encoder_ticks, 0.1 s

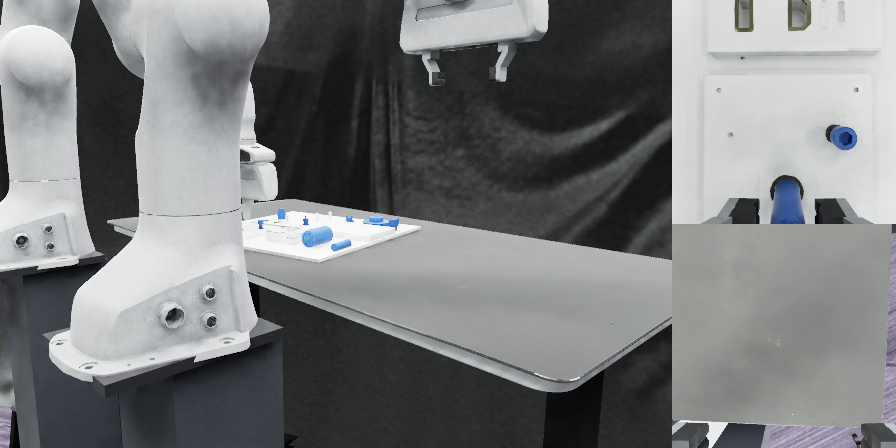R joints -9 -32 -12 -154 -8 123 29, 335 -386 300, 0 0 -100, 0 -100 0, 78. L joints -12 12 0 -162 0 174 23, 350 174 50, 1 0 -100, 17 -99 0, 28. Camera -312 -802 235, 69 70 -18, 72 -70 0
1942,1682,1909,290,1958,3445,2380,78,1914,2179,2042,202,2049,4030,2310,28

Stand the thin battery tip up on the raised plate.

1942,1682,1909,290,1958,3445,2380,78,1883,2070,2030,197,2066,3940,2242,30
